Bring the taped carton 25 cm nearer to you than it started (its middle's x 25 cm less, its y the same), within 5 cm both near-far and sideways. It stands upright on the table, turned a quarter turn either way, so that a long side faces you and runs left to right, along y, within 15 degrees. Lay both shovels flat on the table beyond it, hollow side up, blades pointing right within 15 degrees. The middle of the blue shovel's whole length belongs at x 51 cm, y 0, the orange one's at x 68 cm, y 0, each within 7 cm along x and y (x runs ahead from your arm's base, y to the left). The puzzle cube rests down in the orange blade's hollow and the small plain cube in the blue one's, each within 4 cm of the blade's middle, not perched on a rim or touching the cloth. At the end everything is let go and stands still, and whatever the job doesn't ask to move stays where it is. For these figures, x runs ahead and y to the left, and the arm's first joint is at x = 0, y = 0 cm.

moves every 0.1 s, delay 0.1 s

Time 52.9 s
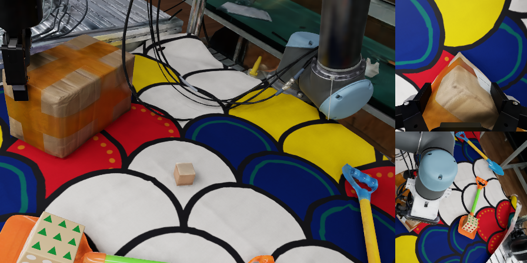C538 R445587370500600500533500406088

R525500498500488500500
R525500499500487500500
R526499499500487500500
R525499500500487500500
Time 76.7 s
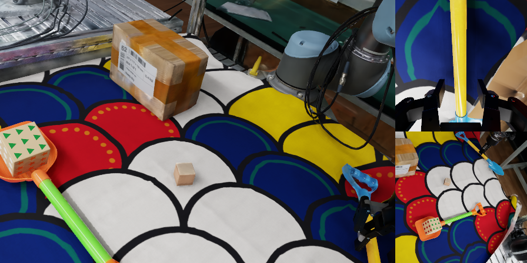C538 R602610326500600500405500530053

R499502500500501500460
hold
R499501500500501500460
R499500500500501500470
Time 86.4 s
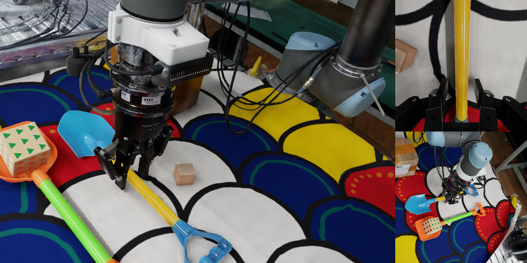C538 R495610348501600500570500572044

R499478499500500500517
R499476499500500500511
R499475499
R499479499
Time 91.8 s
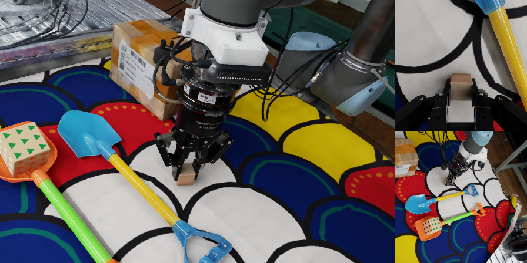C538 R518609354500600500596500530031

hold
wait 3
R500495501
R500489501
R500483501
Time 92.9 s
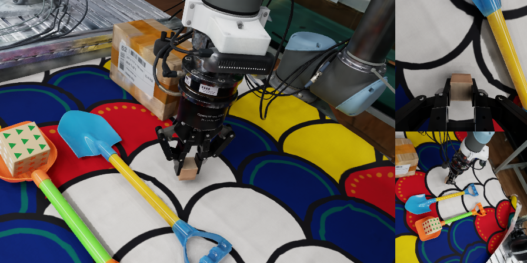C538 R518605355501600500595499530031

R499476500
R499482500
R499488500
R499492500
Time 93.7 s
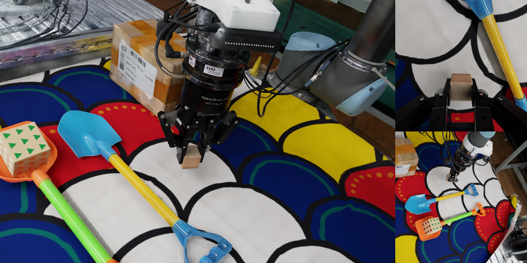C538 R518598355501600500595499530031

hold
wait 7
R496501502501499501490
R485501504501496502490
R468501509502491503490
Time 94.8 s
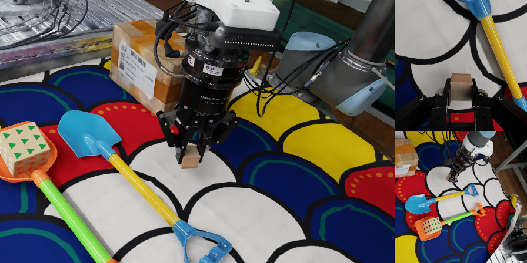C538 R518598354500600500595500530031

R449500514504485505490
R429499520505480506490
R415498526507476507490
R406499533508474507490
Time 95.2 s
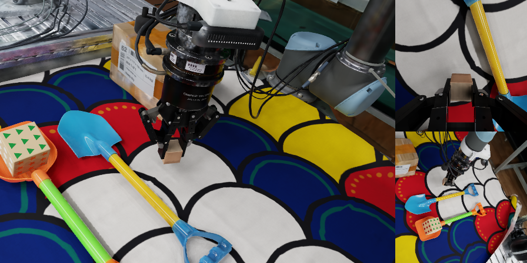C538 R508599357497600502592502540031

R402499538509473506490
R404499541510474505490
R412499541510475504490
R426499538509479503490
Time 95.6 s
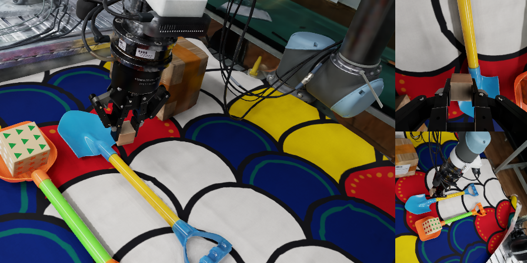C538 R485599365491599508581503559031

R444499530507484502490
R463499521505490502490
R478499513503494501490
R488499507502497501490
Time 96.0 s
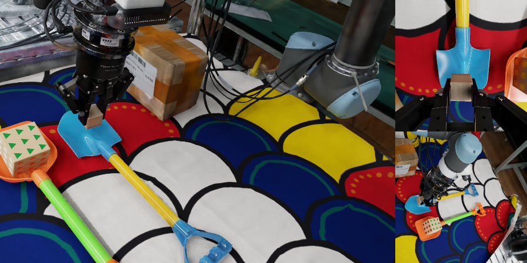C538 R471599373487598512571500570031

R493499504
R496498502
R497498501
R498498501
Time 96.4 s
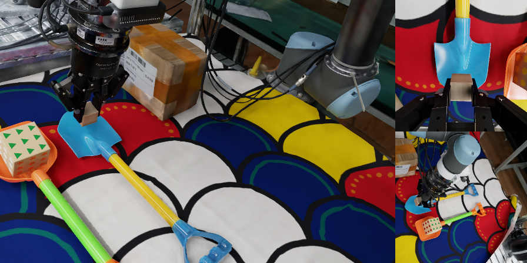C538 R469599374487598513570500572031

hold
hold
hold
hold
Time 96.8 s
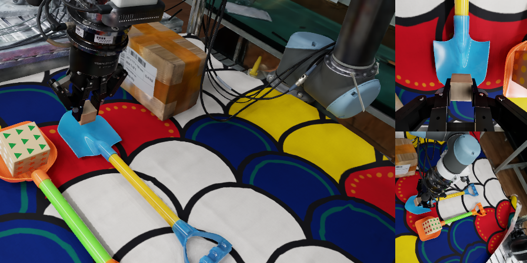C538 R468598374486598514570500572031

hold
R500506500
R499512501
R498518502
R498522503
R498522502
R498520502
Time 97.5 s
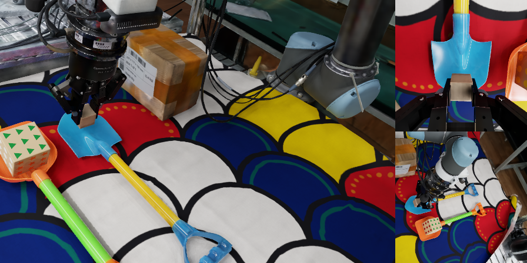C538 R468602374486598514570500572031

R499515502
R500510501
R500506501500500500519
R501504500500500500519
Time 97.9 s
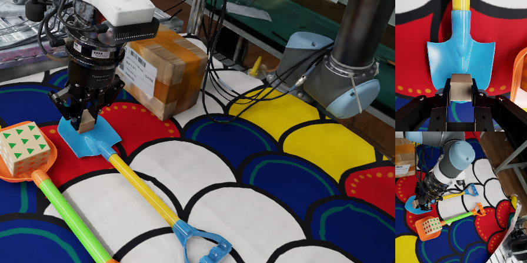C538 R467605375486598514570500572031

R501503500500500499519
R501503500500500499519
R501502500500500499519
R501501500499500500505
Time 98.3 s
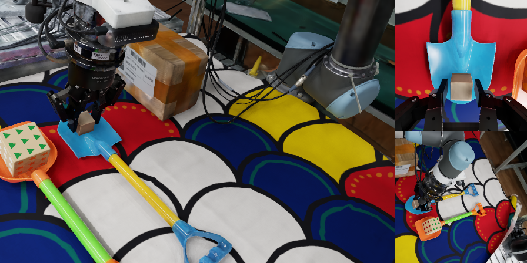C538 R467606375486598514570500572047

hold
hold
hold
hold
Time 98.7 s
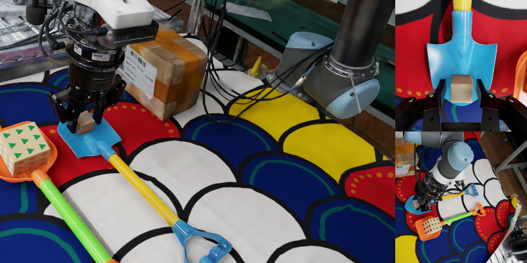C538 R467606375487598513570500572050

hold
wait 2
R500494499
R501489498
R502483498
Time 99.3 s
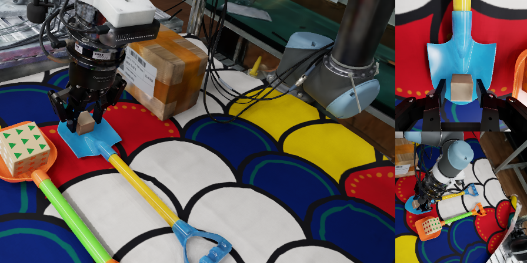C538 R467606375486598513570501572050

R502478497
R503476496
R503476496
R502476497501500500539
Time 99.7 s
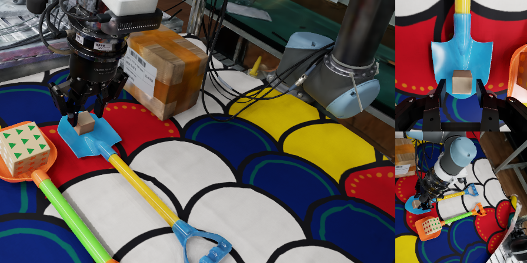C538 R468601374486598513570500572050

R501476497501500500539
R501475498501500500539
R500475499500500500539
R500474499500500500531
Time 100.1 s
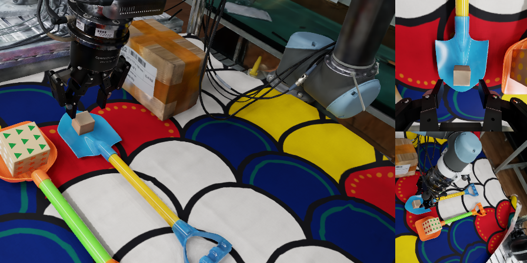C538 R468596374487598513570500572065

R500475499500500500516
R500481499
R500487499
R500492499
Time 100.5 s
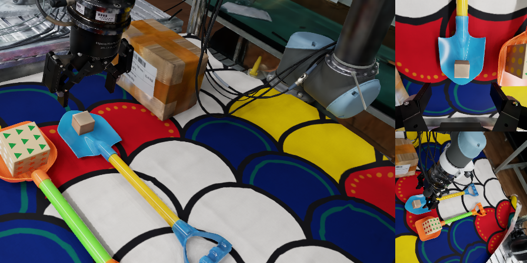C538 R469590374486598513570500572088

R500496499
R500498499
hold
hold
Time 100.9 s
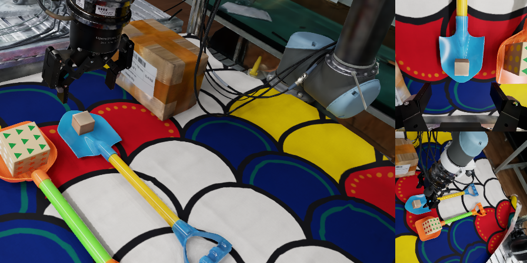C538 R469588374487598513570500572088

hold
hold
hold
hold
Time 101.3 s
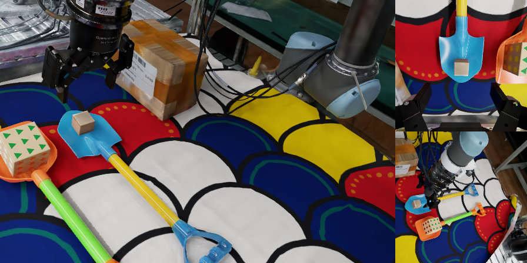C538 R469588374486598513570500572088

hold
hold
hold
hold
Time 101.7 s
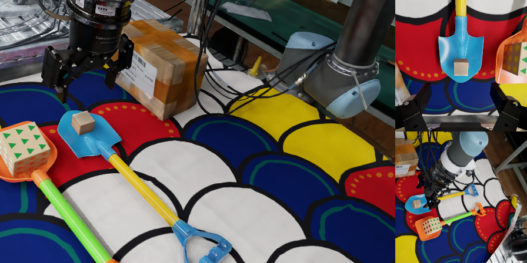C538 R468588374486598513570500572088

hold
hold
hold
hold
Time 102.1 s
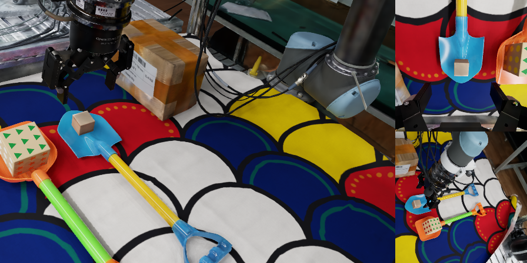C538 R469589374486598513570500572088

done
